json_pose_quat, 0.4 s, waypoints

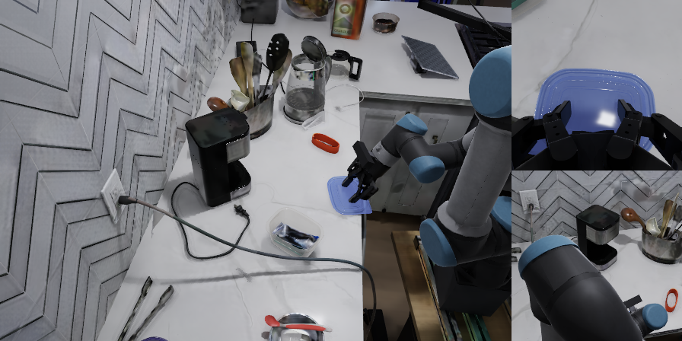R 357 -196 25, 47 15 -87, 32 -95 1, 60. Camera 500 686 976, 12 -69 -71, -99 -17 -1
{"arm": {"position": [0.357, -0.196, 0.025], "rotation": [0.039, -0.954, -0.156, -0.254], "gripper": 0.060}}

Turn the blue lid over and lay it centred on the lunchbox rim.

{"arm": {"position": [0.347, -0.195, 0.024], "rotation": [0.044, -0.952, -0.166, -0.252]}}
